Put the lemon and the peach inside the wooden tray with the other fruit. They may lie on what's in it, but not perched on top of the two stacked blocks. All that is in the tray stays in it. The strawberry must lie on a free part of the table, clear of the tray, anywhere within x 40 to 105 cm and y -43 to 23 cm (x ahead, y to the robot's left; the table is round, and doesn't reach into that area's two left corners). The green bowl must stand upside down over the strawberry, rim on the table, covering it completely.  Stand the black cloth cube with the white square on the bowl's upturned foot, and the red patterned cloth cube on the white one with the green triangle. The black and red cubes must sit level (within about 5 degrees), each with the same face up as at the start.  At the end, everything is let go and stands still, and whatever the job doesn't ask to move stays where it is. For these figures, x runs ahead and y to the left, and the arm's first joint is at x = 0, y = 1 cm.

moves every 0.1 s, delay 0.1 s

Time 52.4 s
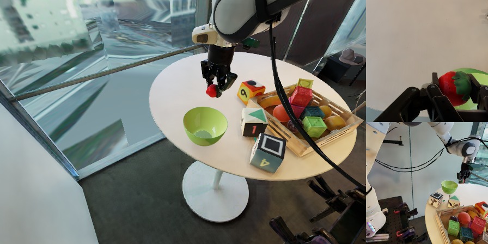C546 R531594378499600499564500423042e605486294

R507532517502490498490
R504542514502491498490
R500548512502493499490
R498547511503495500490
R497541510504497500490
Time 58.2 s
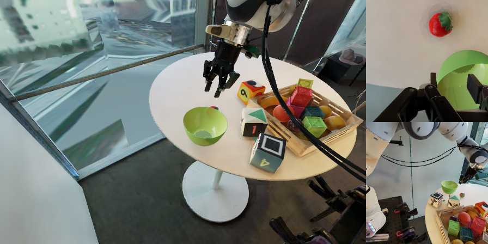C546 R528596378471591471561494421046e613494306

R475495496479504519500
R475494496479505520500
R476496497480505520500
R478497498482504519500
R482497499485502516500
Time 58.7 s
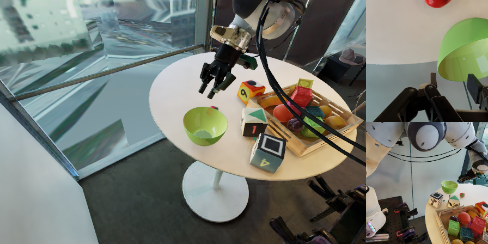C546 R522594374452575455555486418046e617500312

R485500501489501513500
R487502502492500510500
R489503502493499509500
R490504502494499509500
R491502503495498508500
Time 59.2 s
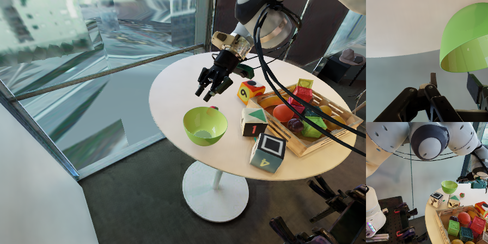C546 R518596373443565450553482417046e619506315

R493500503496498507500
R494498504497498507500
R495496504498498506500
R496496504498498506500
R496496504498498506500
